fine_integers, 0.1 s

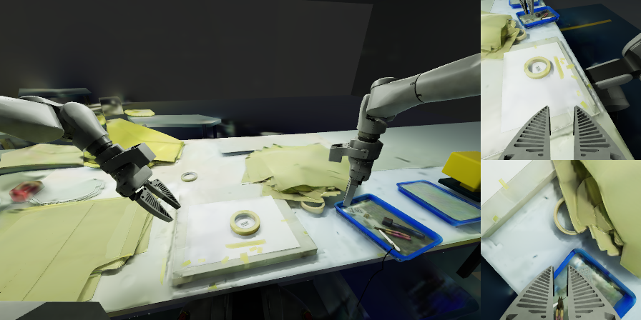R 317 -369 101, 1 0 -100, 88 -48 1, 25. L 201 224 156, -7 -61 -79, -99 12 0, 45. Base. Camera -243 23 553, 89 -1 -45, -1 -100 0
31698,-36852,10118,26969,15998,153,2453,20089,22379,15619,17146,-19315,5889,4505,0,0,0

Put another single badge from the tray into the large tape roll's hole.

31977,-39853,10168,27637,14872,41,2696,20109,22357,15621,17145,-19297,5907,4564,-1,-3,2
